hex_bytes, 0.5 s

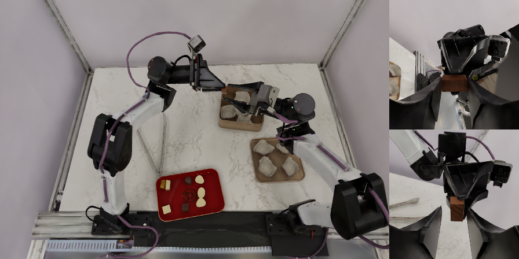R 82 615 474, -93 -24 27, 36 -51 79, 36. L 60 614 503, 98 -17 -13, -21 -87 -45, 35. Camera 969, -3 87 49, 100 3 0

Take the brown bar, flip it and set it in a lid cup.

8027F680980A8027FEE138057FF800800800800AB1
